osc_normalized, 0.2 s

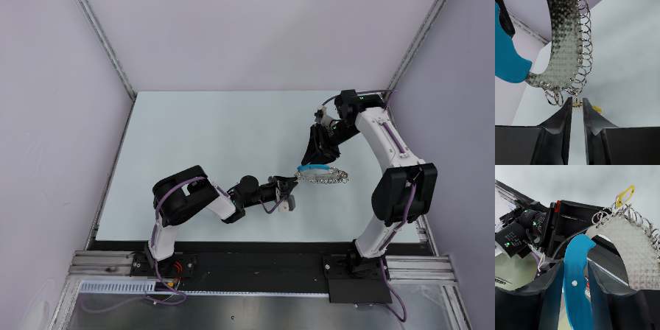R 273 -152 207, -5 63 -77, -2 -77 -63, 27. L 257 -122 109, 30 -95 -3, -69 -19 -70, 10. Camera -171 14 939, 51 2 -86, 2 -100 -2

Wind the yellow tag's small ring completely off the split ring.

[0.000, 0.000, 0.000, 0.000, 0.000, 0.000, 1.00, 0.013, -0.006, -0.007, -0.006, -0.008, -0.001, 0.78]
